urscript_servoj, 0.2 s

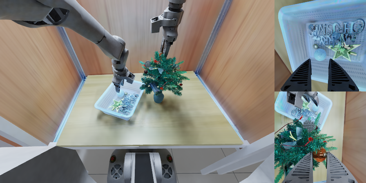R joints 56 -14 -139 -68 57 -25 62, 511 -126 360, 19 2 -98, 98 8 19, 43. L joints -40 9 149 -84 -50 28 -29, 487 157 118, 31 13 -94, -90 36 -24, 59. Base. Head 0 45. Camera -115 27 679, 71 0 -71, 0 -100 -1
servoj([0.9830, -0.2381, -2.4276, -1.1890, 0.9895, -0.4449, 1.0770]) # right
rq_move(163) # right
servoj([-0.7058, 0.1593, 2.5984, -1.4681, -0.8769, 0.4950, -0.4979]) # left
rq_move(130) # left
set_base([0.000, 0.000, 0.0000])
set_head([-0.0007, 0.7801])

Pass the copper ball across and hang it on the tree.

servoj([0.9830, -0.2368, -2.4285, -1.1893, 0.9895, -0.4480, 1.0769]) # right
rq_move(135) # right
servoj([-0.6839, 0.1494, 2.6001, -1.4368, -0.8696, 0.4919, -0.4978]) # left
rq_move(91) # left
